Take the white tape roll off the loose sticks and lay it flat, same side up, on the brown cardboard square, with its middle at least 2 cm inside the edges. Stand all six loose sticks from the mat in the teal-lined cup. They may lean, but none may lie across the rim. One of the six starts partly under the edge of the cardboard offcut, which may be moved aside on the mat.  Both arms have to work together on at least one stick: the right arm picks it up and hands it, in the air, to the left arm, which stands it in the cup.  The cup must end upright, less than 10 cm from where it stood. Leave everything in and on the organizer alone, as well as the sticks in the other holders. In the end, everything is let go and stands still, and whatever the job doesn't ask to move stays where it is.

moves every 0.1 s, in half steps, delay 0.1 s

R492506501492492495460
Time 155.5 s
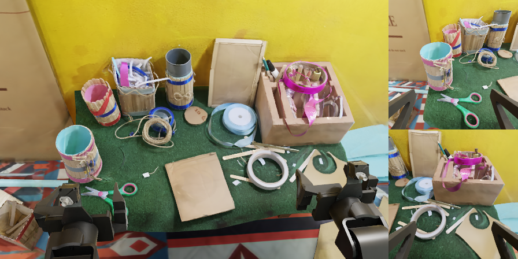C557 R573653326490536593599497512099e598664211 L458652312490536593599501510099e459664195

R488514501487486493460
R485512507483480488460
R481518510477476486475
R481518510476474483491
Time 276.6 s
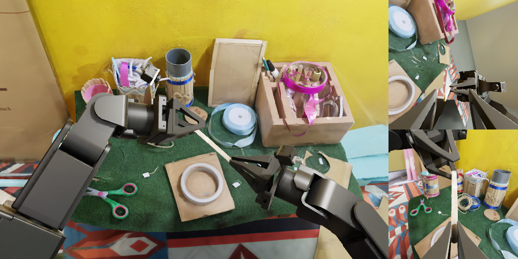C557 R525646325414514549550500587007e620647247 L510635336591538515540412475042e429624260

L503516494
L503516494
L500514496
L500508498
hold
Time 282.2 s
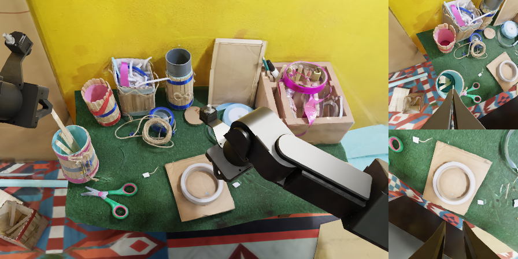C557 R522659323487599499580511559022e598612291 L443627339529582549594484470000e400596243

R487520505475506469500e424402552 L516476500506506501500
R493516511477506467500 L508490499
R497536512479508472500 L504496498
R495550510482508476500 L502496498
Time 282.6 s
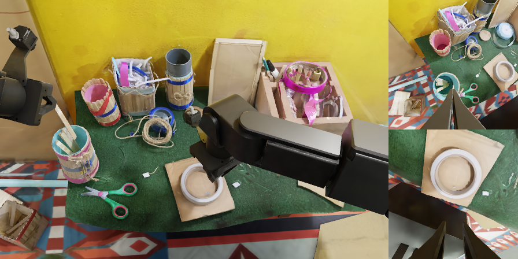C557 R519661323503599483582507556022e587597299 L444625339530581550593486467000e400596243

R496552502482508480500e425482506
R498534504490506485500e447480505
R501520514497506488500
R499520508495506491500
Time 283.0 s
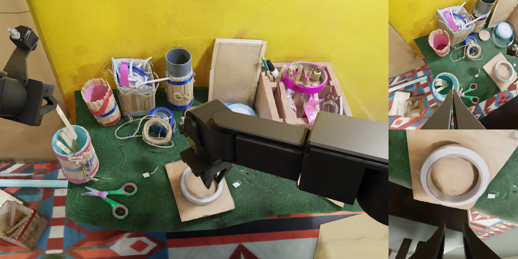C557 R518669323514595473585502553022e574593300 L445625339530581550593486467000e400596243

R496524500493504493500
R494524495493502493500e458486500
R497524494493502493500e456482499
R501518508499502490500
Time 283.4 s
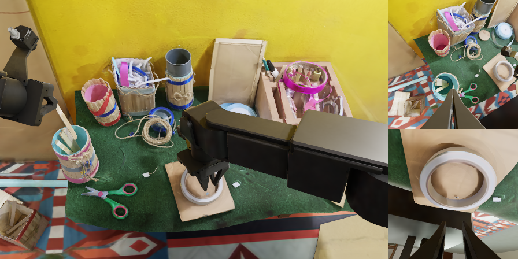C557 R517672322517593468586502551022e569593300 L445625339530581550593486467000e400596243

R497514508497504494500
R498514502494504495500
R498512498e476492498
R501512494e484490498 Le498490500
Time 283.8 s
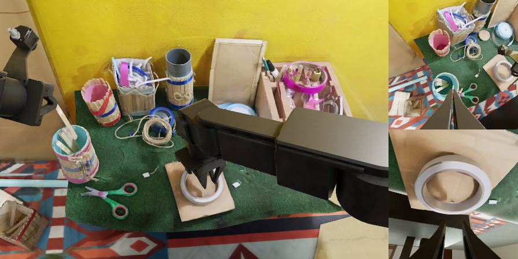C557 R517674322519591464587502549022e563591300 L445625339530581550593486467000e400595243

R502506502 Le498490500
R497498506
R496500504
hold
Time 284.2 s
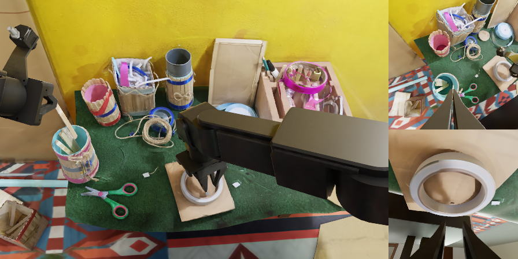C557 R518675323521591465587499550022e562590300 L445624339530581550593486466000e400595243

hold
hold
hold
hold
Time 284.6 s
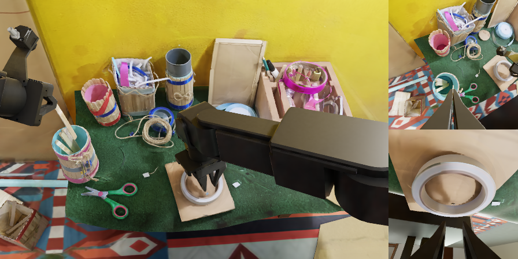C557 R517675323521591465587500550022e561590300 L445625339530581550593486466000e400595243

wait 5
R500510498 L500530502
R498518498 L500560502
R500524498 L494582497
R503532492e480504496 L491606493492496501500
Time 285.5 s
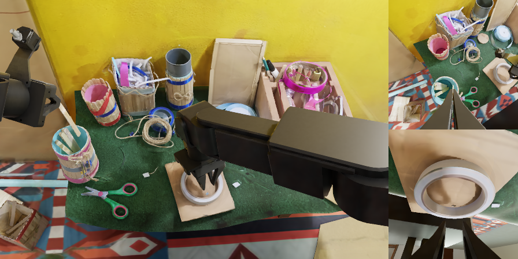C557 R516676324520592466587500550022e560591299 L446629339532579552592486464000e400596242

R505534492e480504496 L486602497494494501500
R510524501502498496500 L478598500492494501500
R506514505 L476578503490492501500
R506514499 L475572505492490501500
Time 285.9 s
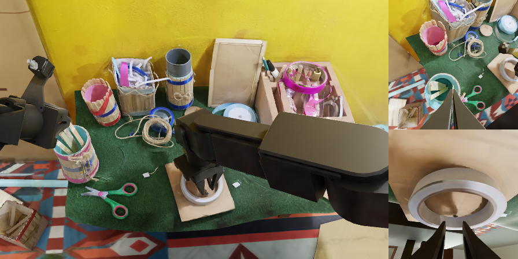C557 R516680323520592465587500550022e557592299 L447639338532579552592487463000e400600241

R506516497 L477566504494492501500
R507518495 L476574500490492501500
R505516494 L476568501492492503500e512532501
R503514494e490504497 L476558501492492503500e512530499
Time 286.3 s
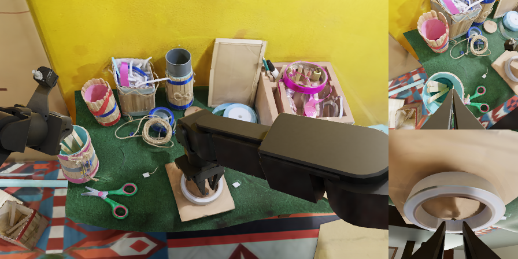C557 R517681323519592465587500550022e557592298 L447646338531579552592488463000e401602241

R502512496e490502497 L482552500492492497500
R504510496 L475544505494492499500
R504506500 L473544505494492501500
R506508501 L474548503494490501500
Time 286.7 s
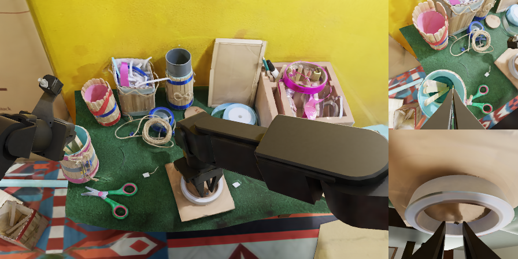C557 R516683323519592465587501550022e556593298 L447650338532580551592487463000e402605241

R504508500 L478548502494492499500
R504506498 L478546500492492501500
R502508496 L476538501492492501500
R503508494 L478534502494492501500
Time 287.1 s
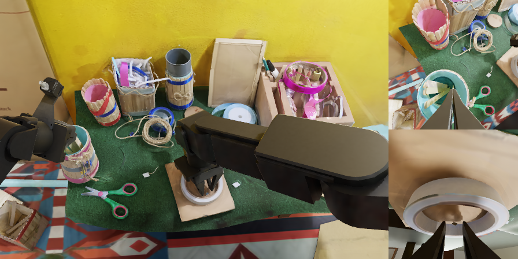C557 R516683323519592465587501549022e556593298 L447652338532580552592487463000e402605242

R503508494 L478534502494492501500
R503508494 L478534500494492501500
R502506496 L478534500494492501500
L484526500494494499500
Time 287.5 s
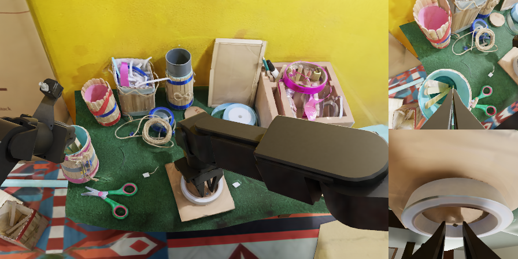C557 R517683323519592465587501550022e556593298 L446654338531580551593487464000e403606242

L490512503
L496502504
hold
hold
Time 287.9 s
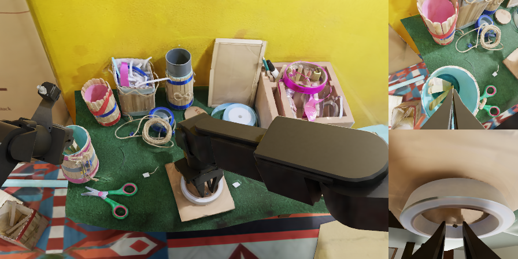C557 R517684323519592465587501550022e556593298 L444656339530581550593486467000e403607242

hold
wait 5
R502502496500500498495 L500500500500500500528
R507504495500500498495 L500500500500500500528
R505502492 L500500500500500500521
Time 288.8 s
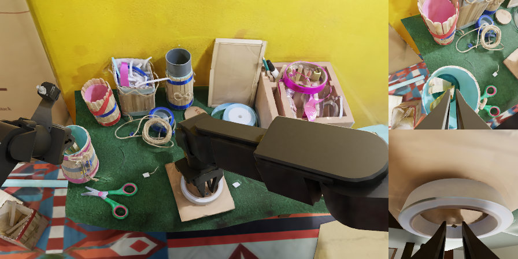C557 R517684323520592465587500550018e556593298 L444656339530581550593486467016e403607242

R502502496
R501502494
R502500496
R504500496
R502500496
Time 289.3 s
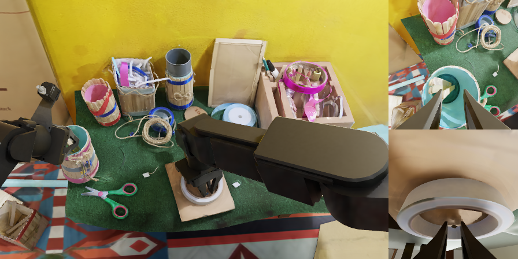C557 R517684322520592465587500550017e556593298 L444656339530581550593486467027e403607242

hold
hold
hold
R502500502500500502495
R502500502500500502495
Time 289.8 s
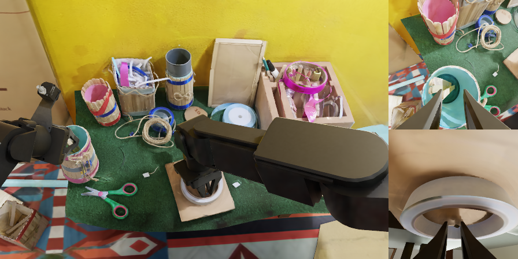C557 R516684322520592465586500550015e556593298 L444656339530581550593486467027e403607242

R504500502500502500493
R504500502500500500495
R500500500500500500495
R500498500500500500495
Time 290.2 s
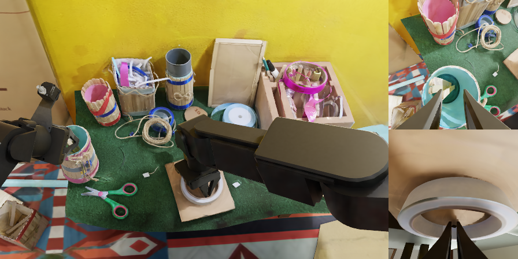C557 R517684322520592465587500550006e556593298 L444656339530581550593486467027e403607242

R500498500500500500495
R500500500500500500495
R500500500500500500505
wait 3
R500470502 L500486500
R500442504 L500472500
R507428511506498505500 L502446500
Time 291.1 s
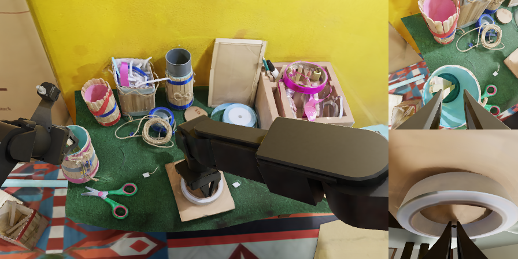C557 R518681321521591465586499550006e559591299 L444656338529582549594486468027e403606242

R512430517511498507500 L508424501
R533460513520496516500 L508404497508506501500
R547486513528496521500 L512390485512508501500
R562496506528496521500 L513398469510510501500
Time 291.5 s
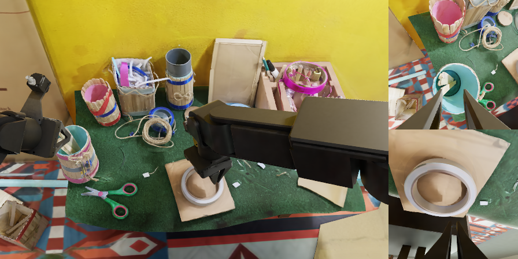C557 R522673326514596477586499550006e569583301 L441649337528583548595485471027e401604241

R559494510530494521500 L514406461510510501500
R551488509530492521500 L514416463510510501500
R551488511530494521500 L518420466510510501500
R553492514532496521500 L522440478510510501500e490490483
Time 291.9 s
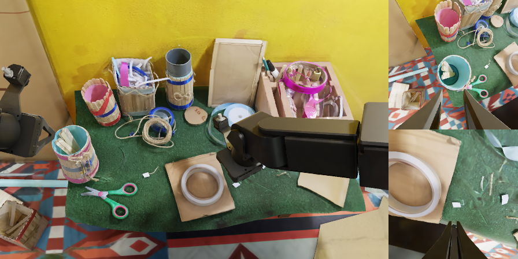C557 R535673330500600500585500552006e591581301 L438638331528583548595485471027e397599235

R557494514532496521500 L527456489510510501500e497498492
R557500508528496523500e602522464 L529470493508510499500
R558506504526496521500e599530458 L529486489504510500500
R558510502526498523500 L527488489502508500500
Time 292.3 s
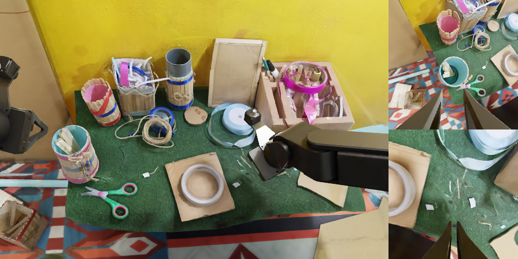C557 R547671335485596525584499554006e611582295 L437633331528582551595485471027e396598233

R557504508530498521500 L527488489504508502500
R559502512530500521500 L521490492504508502500
R559504512528498521500 L515494495
R563506513528498519500 L504498498
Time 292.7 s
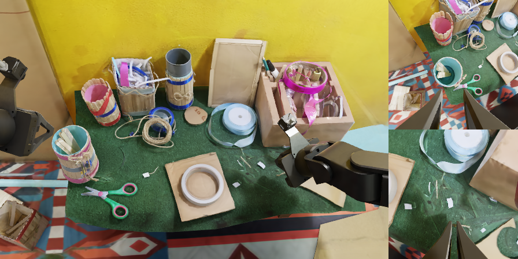C557 R558671339469583545583500556006e627587287 L441631330530581550593486467027e396598233

R567506515530500519500 L502496500
R560516524526502517500e541532458
R553528532523502514500e523536472
R534538544511506507500
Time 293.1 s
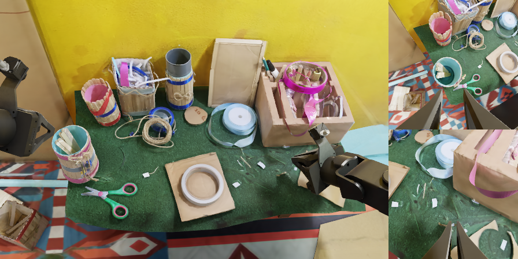C557 R567672341455566560580501560006e637590279 L441631330530581550593486467027e396598233

R521540546502506498500
R505532547
R486530535
R490526521
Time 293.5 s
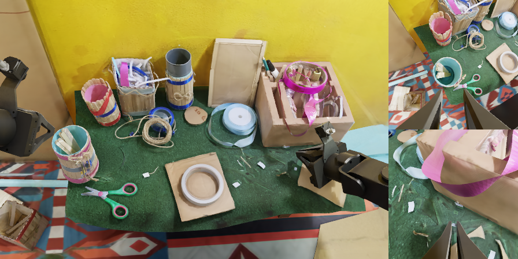C557 R571678348456564563581499558006e635595279 L441631330530581550593486467027e396598233

R498522518
R496518516
R489520513
R485520510
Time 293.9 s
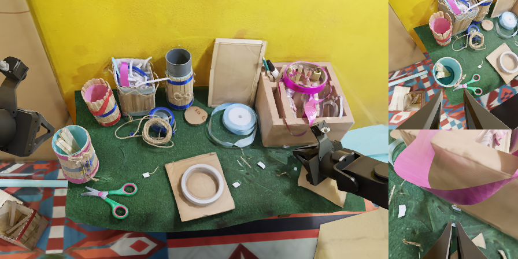C557 R571681351456564563582499558006e632597281 L441631330530581550593486467027e396598233

R487518511
R491518513
R493514511
R493510507
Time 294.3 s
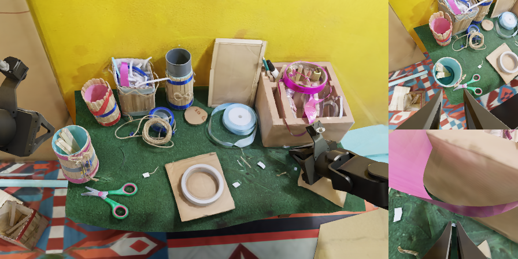C557 R570683353456564563582499558006e630598282 L441631330530581550593486467027e396598233

R492506503
R492504501
R492504501
R492504501
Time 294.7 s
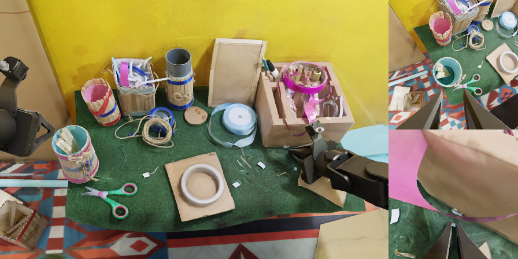C557 R570684353456564563582499558006e629599282 L441631330530581550593486467027e396598233

R496502502
hold
hold
hold
R502500500500500500514
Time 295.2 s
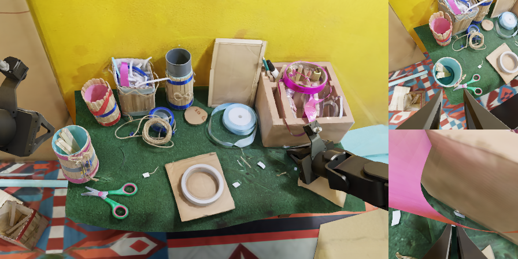C557 R569684353456564563582500558006e628599283 L441631330530581550593486467027e396598233

R500500500500500500513
R502500500500500498509
hold
hold
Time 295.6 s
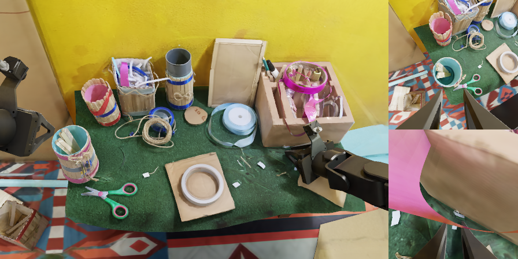C557 R569684353456564563582500558018e628599283 L441631330530581551593486467027e396598233

hold
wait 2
R507484487
R517466474
R520448458
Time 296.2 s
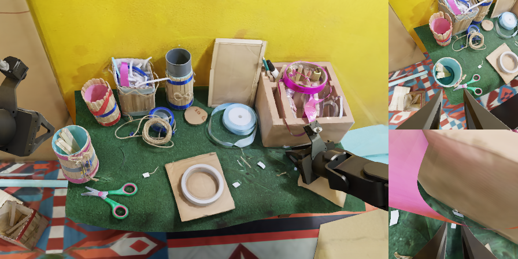C557 R569683351456565562582500557018e631598281 L441631330530581551593486467027e396598233

R528434459
R526424446
R519416434
R515418429502496504500
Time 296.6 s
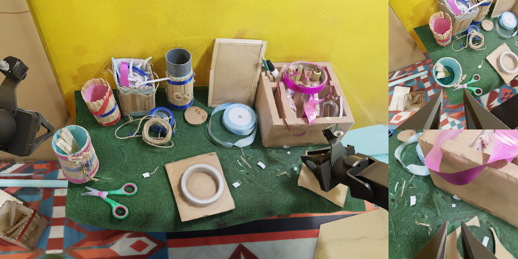C557 R576673343458565563583499556018e640592275 L441631330530581551593486467027e396598233

R513422435e559464438
R502452460e534484459
R496474483
R497498494
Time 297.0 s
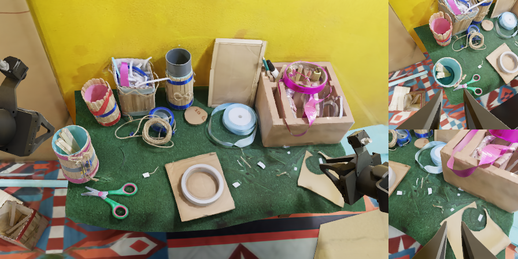C557 R579662333456564563582500557018e650585266 L441631330530581551593486467028e396598233

R498502496
hold
hold
hold
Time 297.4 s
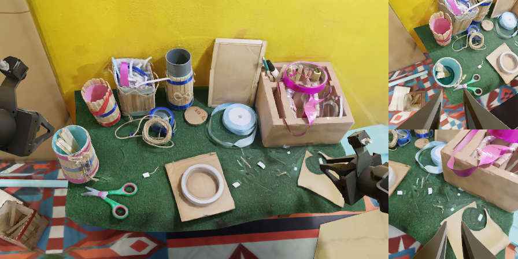C557 R579662333456564563582500557018e650585266 L441631330530581551593486467028e396598233

hold
hold
hold
hold
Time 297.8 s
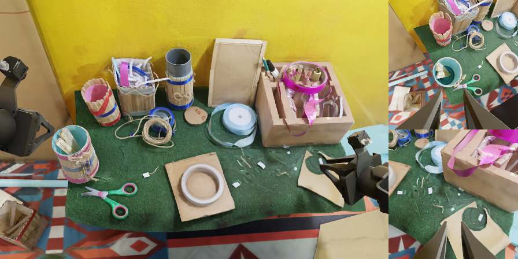C557 R579662333456564563582500557018e650585266 L441631330530581551593486467028e396598233

hold
hold
hold
hold
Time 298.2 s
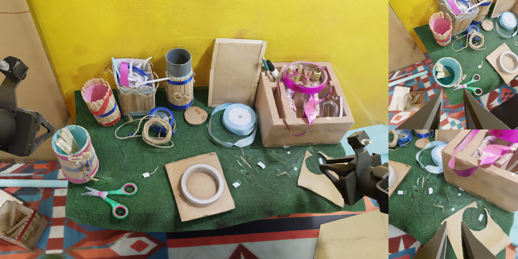C557 R579662333456564563582500557018e650585266 L441631330530581551593486467028e396598233

hold
hold
hold
hold
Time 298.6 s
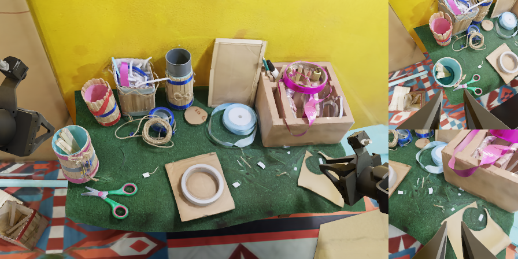C557 R579662333456564563582500557018e650585266 L441631330530581551593486467028e396598233

done
